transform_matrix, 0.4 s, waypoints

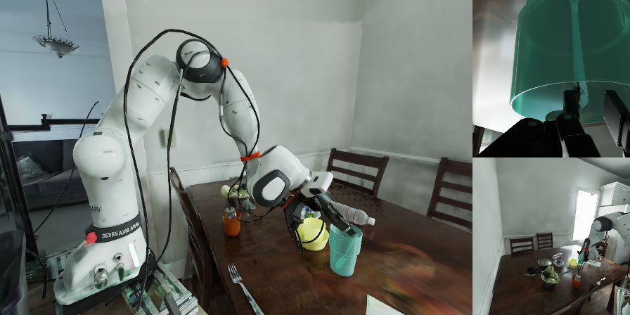R 494 -473 138, 40 -59 -70, 82 57 -1, 26. Camera -115 -600 485, 70 69 -21, 70 -72 -3
matrix: -0.406 0.821 0.401 0.494 0.574 0.570 -0.588 -0.473 -0.712 -0.008 -0.703 0.138; gripper: 0.026

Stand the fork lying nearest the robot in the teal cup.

matrix: -0.384 0.871 0.307 0.466 0.681 0.491 -0.543 -0.455 -0.623 0.001 -0.782 0.178; gripper: 0.034
